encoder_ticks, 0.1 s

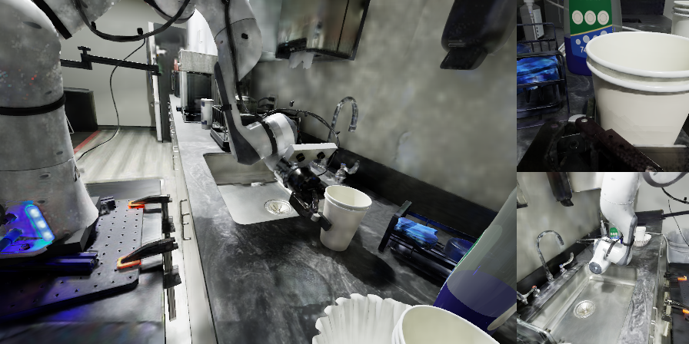R joints 30 47 -31 -117 -72 117 -26, 536 -238 56, 4 -98 -18, -100 -4 0, 76. Camera 205 -476 299, 42 82 -39, 90 -41 11
2393,2583,1691,719,1231,3381,1751,76

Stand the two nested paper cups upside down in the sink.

2393,2583,1691,719,1231,3381,1751,87
